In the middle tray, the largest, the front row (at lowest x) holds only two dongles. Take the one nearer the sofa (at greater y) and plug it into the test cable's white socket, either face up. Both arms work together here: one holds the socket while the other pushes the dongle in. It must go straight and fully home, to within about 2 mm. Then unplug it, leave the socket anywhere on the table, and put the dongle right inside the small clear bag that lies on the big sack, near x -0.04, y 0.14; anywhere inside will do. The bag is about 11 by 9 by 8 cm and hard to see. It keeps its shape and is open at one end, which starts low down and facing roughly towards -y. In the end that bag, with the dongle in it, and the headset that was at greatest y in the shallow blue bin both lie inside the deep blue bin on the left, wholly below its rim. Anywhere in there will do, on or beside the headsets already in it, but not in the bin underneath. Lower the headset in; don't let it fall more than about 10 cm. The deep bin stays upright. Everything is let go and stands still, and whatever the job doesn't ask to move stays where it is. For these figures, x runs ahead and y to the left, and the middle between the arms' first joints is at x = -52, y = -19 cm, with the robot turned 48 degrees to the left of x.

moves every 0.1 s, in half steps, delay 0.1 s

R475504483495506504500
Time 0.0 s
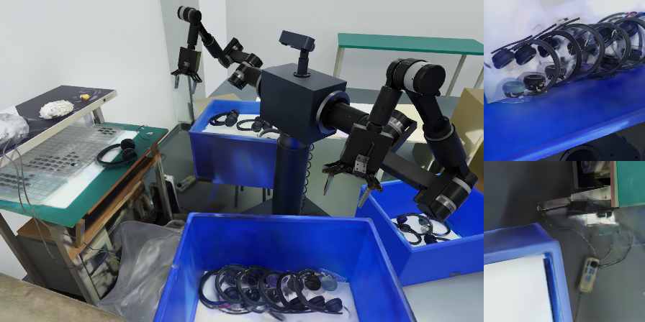C534 R429638601477596485407483532085 L569637396476596483407482531086

R452506464491510505500 L496498501
R421512443488514508492
R396516426483520512492
R389518422481522513489
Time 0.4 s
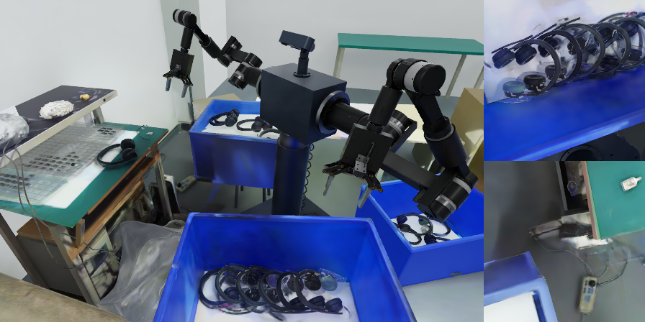C534 R412639589468592478413480546077 L569637396476596483407482531086

R389518422482522515495
R390518419482520515492
R390518419483520512494
R392520421483522512492
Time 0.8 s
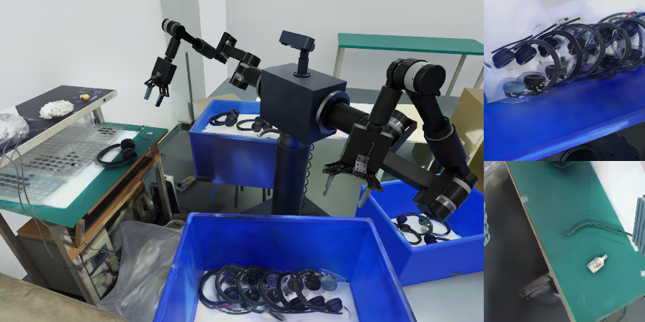C534 R386642573453584472426480564067 L569637396476596483407482531086

R394522418482520515500
R397528415481520513493
R401532414481520513500
R408544411484520514487
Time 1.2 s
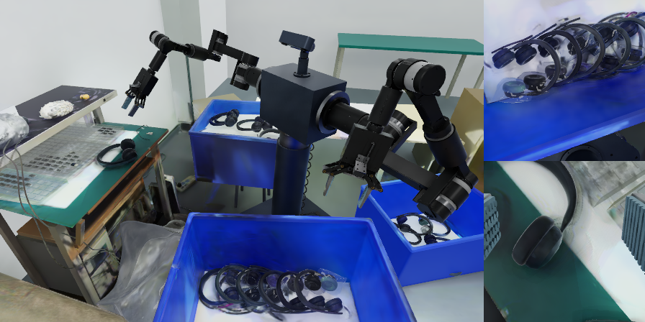C534 R362647556439573469441484579059 L569637396476596483407482531086

R416552408484520514489
R423558406483518512494
R430564406483518512500
R436570406484518514500
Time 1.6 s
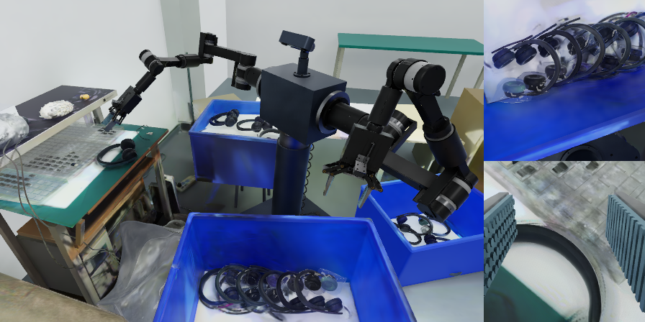C534 R343658537427562471457491590046 L569637396476596483407482531086

R442574404486518513500
R451566413487514511500
R458558421488512508500
R472544442491508505500
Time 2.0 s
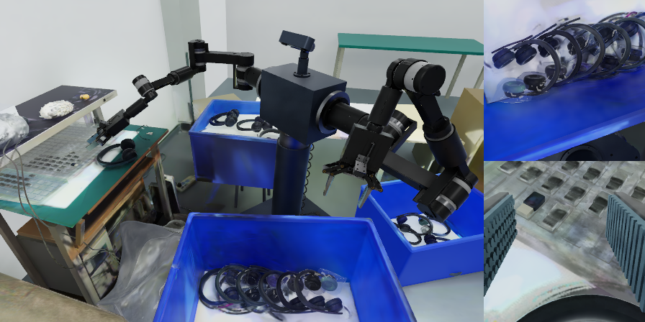C534 R329671521418552475471499596046 L569637396476596483407482531086

R486530458497504503500
R496514476
R505506490
R504502494
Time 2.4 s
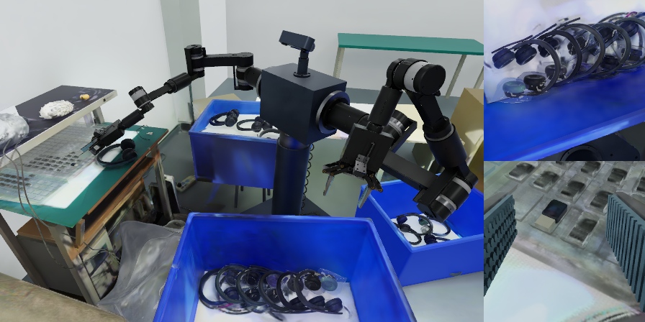C534 R327674516417550476472500596046 L569637396476596483407482531086

R503502497
R503502497
R502502495
R503502497
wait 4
R492504496499504503496
R483508493499508504500
R472516486500514506488
R464518483498518507490
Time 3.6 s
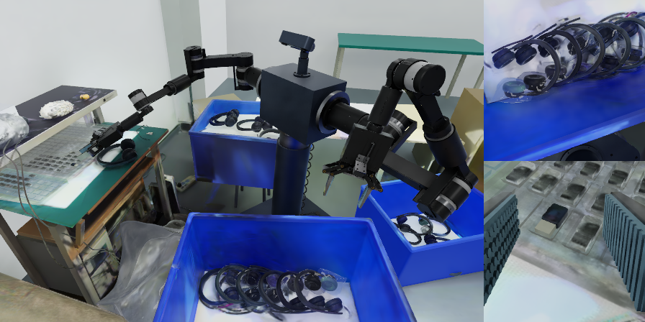C534 R323676515414547482479501598039 L569637396476596483407482531086

R469518479500514506485
R473516482500512506491
R481512488499510504494
R492508488499506503500
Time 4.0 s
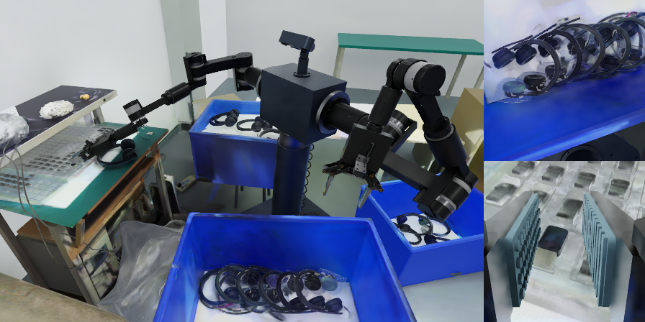C534 R317679512411544490489500599022 L569637396476596483407482531086

R497504491
R501500496
hold
hold
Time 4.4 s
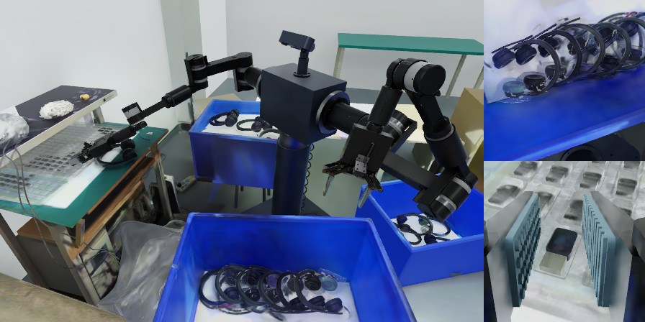C534 R316680511410543491490501600022 L569637396476596483407482531086

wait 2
R498504501
R498508501
R498510501
R498510501501500497500
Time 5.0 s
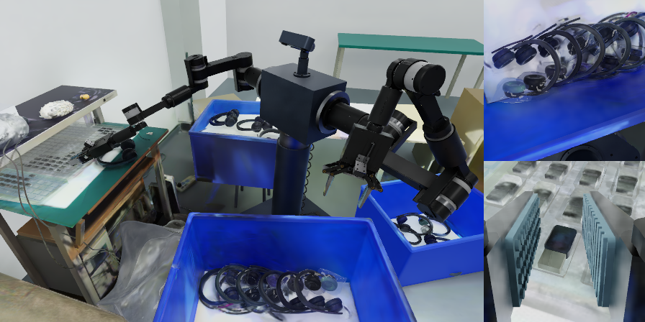C534 R316681511410543491490501600022 L569637396476596483407482531086

R498508501
R500506500
hold
hold
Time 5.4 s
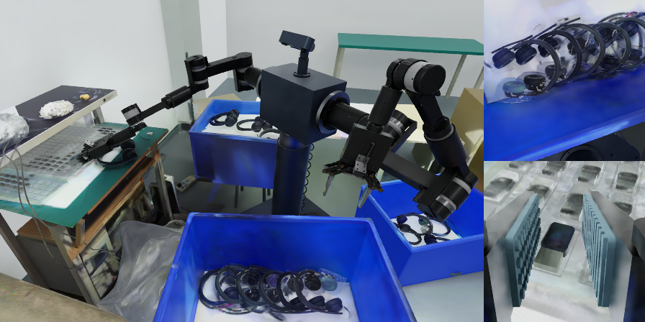C534 R315682512410544491490500600022 L569637396476596483407482531086

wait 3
R500504500
R500504500
hold
R500504500500500500489
R502504499500500500489
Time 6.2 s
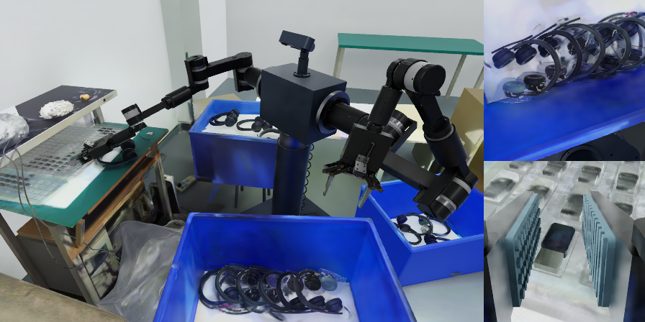C534 R315682511410543491490500600019 L569637396476596483407482531086

R502502499500498500493
hold
R499504503
hold
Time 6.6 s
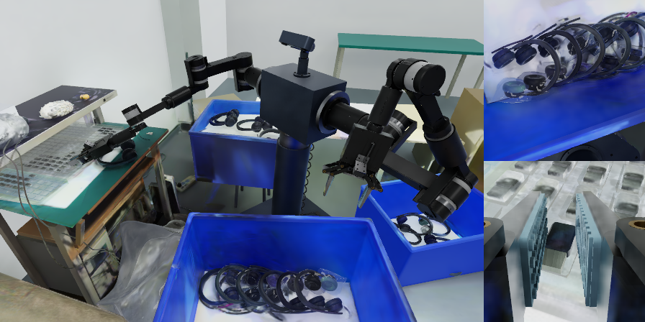C534 R315682511410543490489500599015 L569637396476596483407482531086

hold
hold
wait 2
R503496501
R503490501
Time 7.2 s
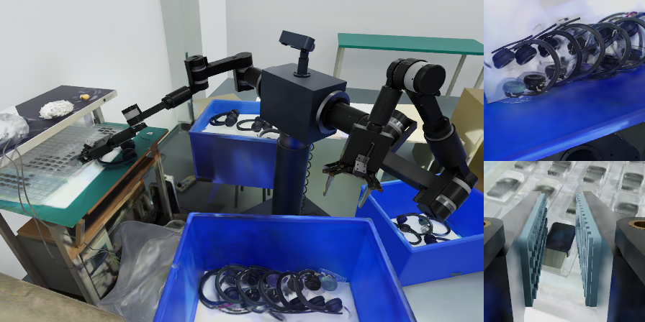C534 R316682511410543490489500599015 L569637396476596483407482531086

R504480499
R506470492500496500500
R529480467501478502500
R550492447499464503500
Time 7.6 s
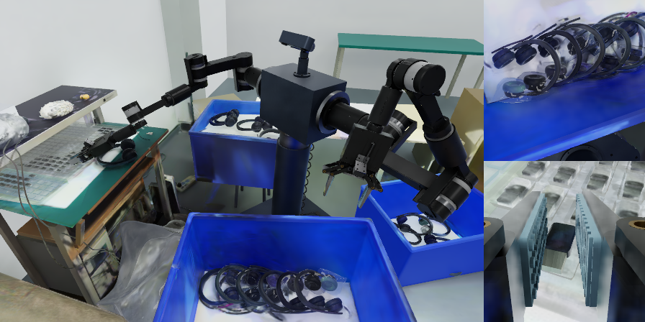C534 R319678507411543484482500598015 L569637396476596483407482531086

R548504450499464503500
R544514455499468504500
R530530471499480503500
R516542486500490500500
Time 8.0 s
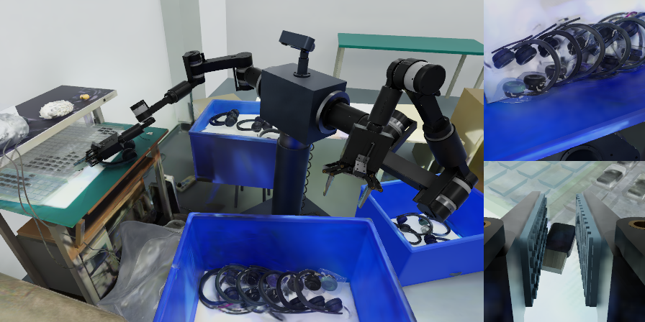C534 R329681497417541463460500592015 L569637396476596483407482531086

R510540492500494500500
R507534496
R503524497500498500500
R501516497
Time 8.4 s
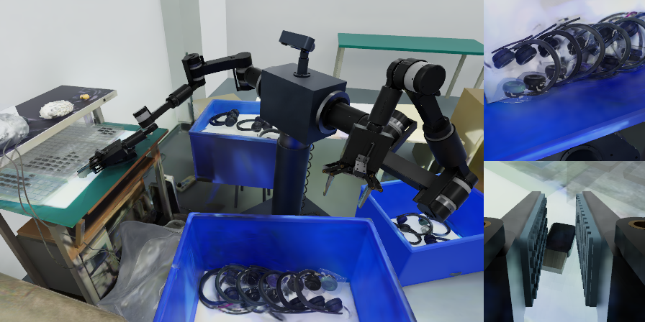C534 R330688496418541461457500590015 L569637396476596483407482531086

R500508500500498500516
R500502500500498500516
R500500500500500500512
hold
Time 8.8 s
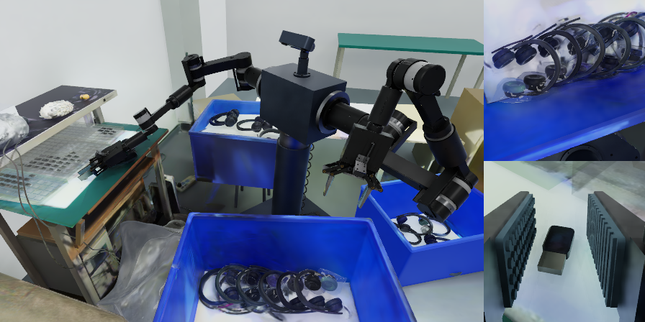C534 R330689496418541460456500590028 L569637396476596483407482531086

hold
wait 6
R504500501501506502500
R510502503501512502500
R517504500499520504500
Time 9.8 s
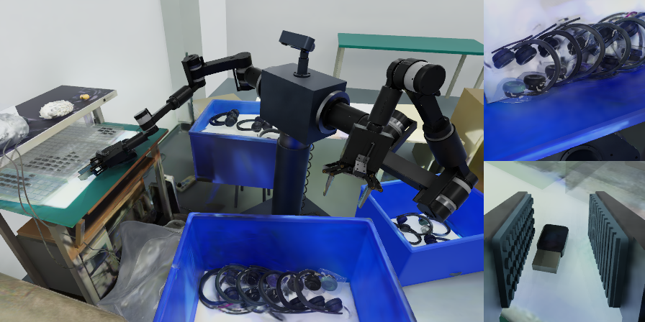C534 R331689496416540464461500592028 L569637396476596483407482531086

R523504500498526505500
R522506497499518504500
R515508499501512504500
R506508500501506502500
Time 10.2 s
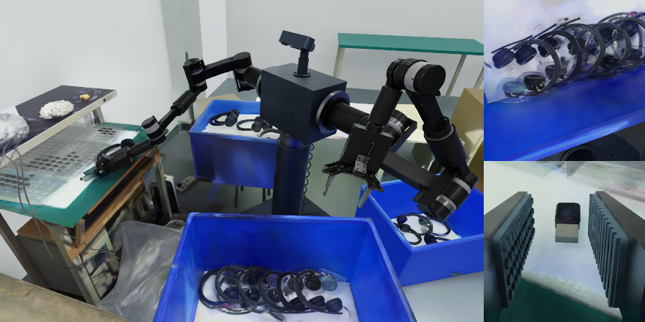C534 R335690497410537477475500597028 L569637396476596483407482531086

R504504499
R502502499500500500472
R500502500500500500472
R500502500500500500483
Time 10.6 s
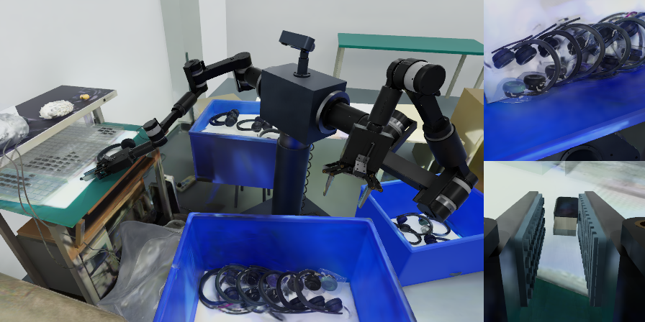C534 R335690495410536477475500597010 L569637396476596483407482531086

R499502503500500500490
R500502500502500499490
R500502500502502499490
hold
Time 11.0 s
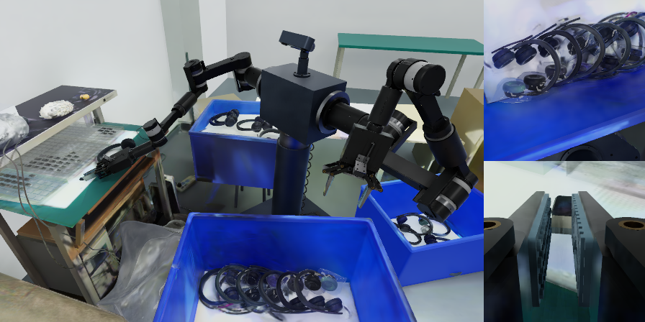C534 R335690495410536477475499597010 L569637396476596483407482531086

hold
hold
hold
R503480501 L471500484497492503496
R505460502 L443498471494484506500
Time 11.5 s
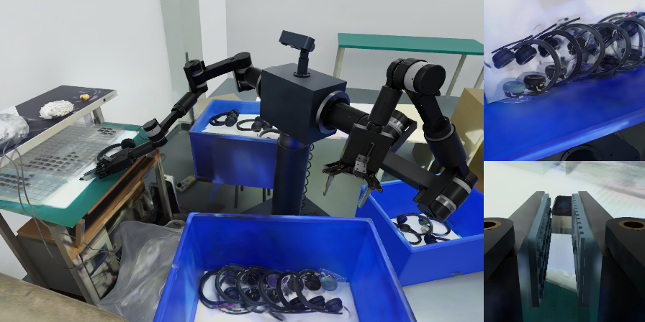C534 R336690496410537478476499597010 L566637395475595482406481529086

R510434505 L405498458489478510491
R515412506 L375500450486472513494
R530410509498492494490 L364504456486476515492
R544416510501484489490 L361508465485480518500
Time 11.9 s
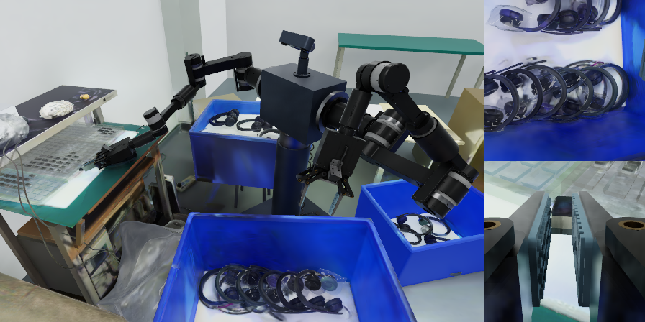C534 R341674497411539475473499596010 L541636385470590468405472512076

R560448513500472483490 L358514481488484519492
R579474509497462478490 L356516492490490520495
R586492511492462477490 L357522509493494522493
R588502510491464480490 L359526521495496523495
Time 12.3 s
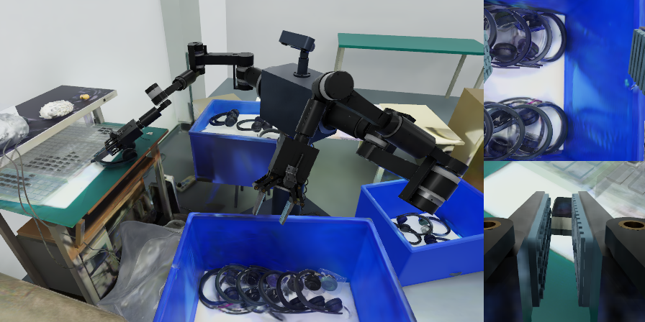C534 R357667498427551454449506586010 L510639383459581458410457504067

R589502512489466480490 L362528537499498522492
R589502514487468479490 L366530548501500523495
R584506518489472480490 L373534561503504522493
R581508521492476482490 L379538571505506521495
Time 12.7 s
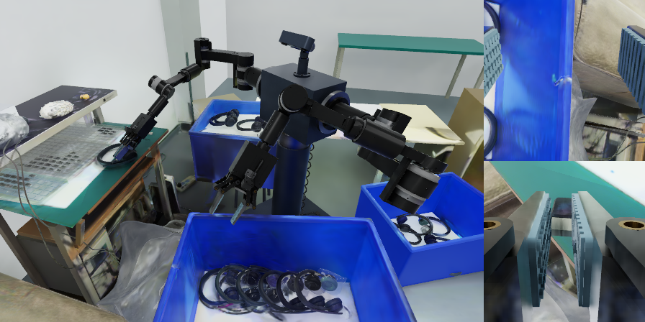C534 R377668500450555433430519569010 L481645392446573458419441503057

R579516521495476480490 L385540584507508521492
R577524520499476479490 L393540594509510520495
R579524515500474477490 L402538603513510519492
R584524511503472478490 L411538609515512518495
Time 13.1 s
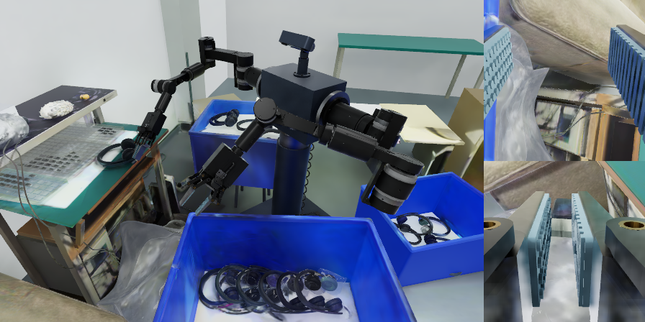C534 R396672503473560425420530552010 L457653412432566467430429502047

R589512506499470477490 L419538616515512518493
R592502502495466479490 L428538622516512516500
R580490500492468482490 L437536630518514515492
R569480497488472485490 L444536631522514514495
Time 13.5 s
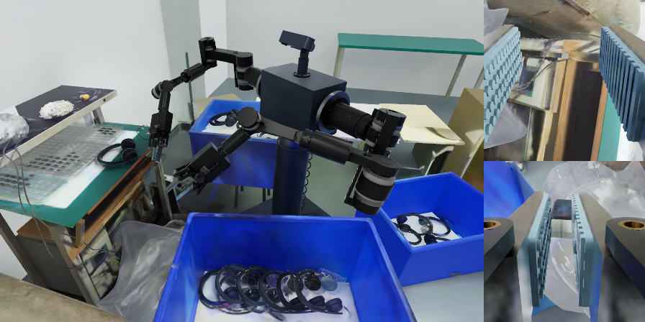C534 R415673504502560420414542530010 L441661438422559482440420498038

R548480498490482489490 L454532636521516512492
R529484498491488492490 L461528640521516512500
R512492498495494498490 L470526641522516509487
L478524645524516509491
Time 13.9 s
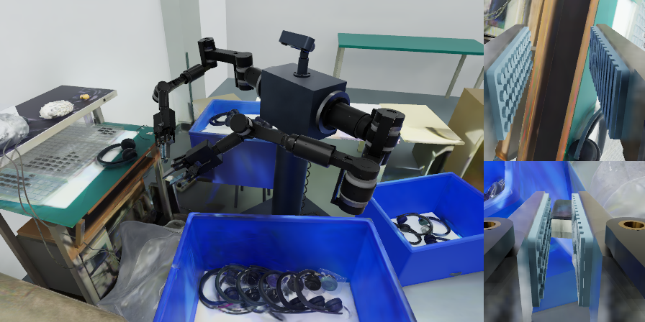C534 R422670504513555417414548518010 L432667467416554501446416490026

L485518630523514507494
L494514612519512506500
L498508581514508504500
L500506555509506501500
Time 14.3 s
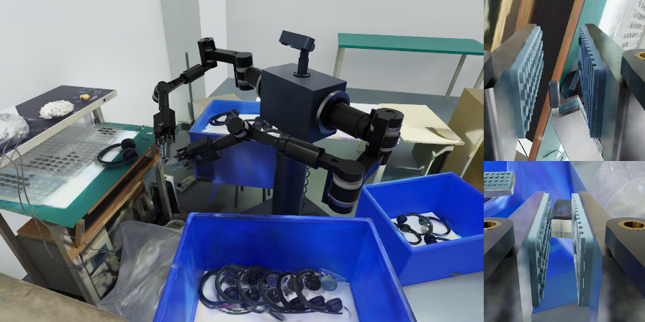C534 R422670504513555417414548518010 L430670492414549517449416482019

L500502525
L500500506
hold
hold
